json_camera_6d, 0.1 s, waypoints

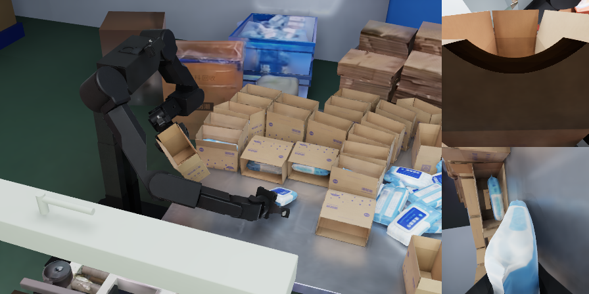R 194 183 1858, 53 -16 83, -19 93 30, 29. L -158 6 1942, 53 71 -47, -82 57 -7, 88. Camera 1253, 0 -83 -56
{"right": {"position": [0.194, 0.183, 1.858], "rotation": [0.826, 0.320, -0.464, -0.195, 0.934, 0.298], "gripper": 0.029}, "left": {"position": [-0.158, 0.006, 1.942], "rotation": [-0.220, -0.424, -0.879, -0.821, 0.566, -0.067], "gripper": 0.088}}

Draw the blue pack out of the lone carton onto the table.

{"right": {"position": [0.193, 0.178, 1.858], "rotation": [0.832, 0.306, -0.464, -0.191, 0.941, 0.277], "gripper": 0.018}, "left": {"position": [-0.158, 0.006, 1.942], "rotation": [-0.222, -0.425, -0.878, -0.821, 0.567, -0.067], "gripper": 0.082}}
